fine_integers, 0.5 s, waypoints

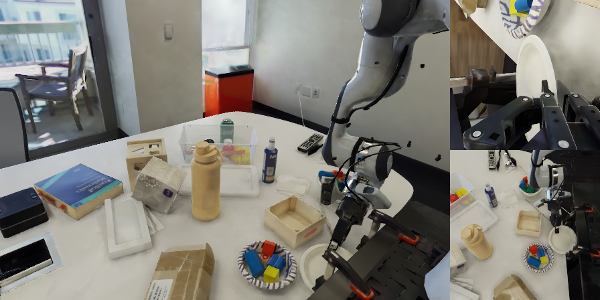R 268 -47 45, -14 87 -48, 16 -45 -88, 11. Camera 44 529 639, 66 -59 -47, -65 -76 2
26768,-4717,4549,-20503,-2563,502,1081

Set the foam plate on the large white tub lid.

26601,-5864,4409,-20225,-2687,726,974
